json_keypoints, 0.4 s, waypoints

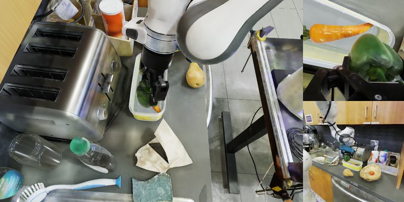R 524 93 107, 16 25 -96, -38 91 18, 77. Camera 497 376 607, 3 -46 -89, -100 -7 0
{"arm": {"points": [505.4, 62.7, 221.9, 542.5, 48.8, 98.7, 505.8, 136.8, 115.8]}}

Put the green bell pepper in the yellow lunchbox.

{"arm": {"points": [510.9, 63.5, 198.6, 542.5, 67.1, 79.5, 521.3, 118.4, 88.8]}}
